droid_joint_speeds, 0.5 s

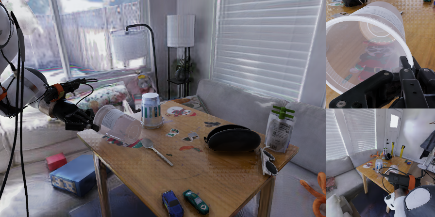R joints 19 17 37 -120 -61 75 -29, 432 192 53, 36 -88 -30, -93 -36 -6, 5. Camera 133 -449 392, 65 66 -38, 71 -71 -3

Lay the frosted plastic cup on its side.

[0.00, 0.01, 0.00, 0.01, -0.01, -0.01, 0.00, 0.49]
